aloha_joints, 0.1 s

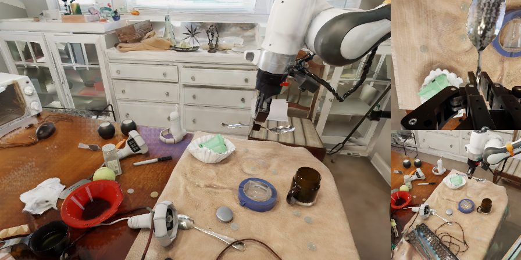R joints -92 45 89 -131 -58 124 14, 529 -57 180, 12 1 -99, -30 95 -2, 10. Camera 383 528 511, 44 -73 -52, -85 -52 0
[-1.600, 0.793, 1.556, -2.287, -1.012, 2.168, 0.241, 0.12]

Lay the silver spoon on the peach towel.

[-1.721, 0.816, 1.613, -2.307, -0.976, 2.128, 0.138, 0.00]
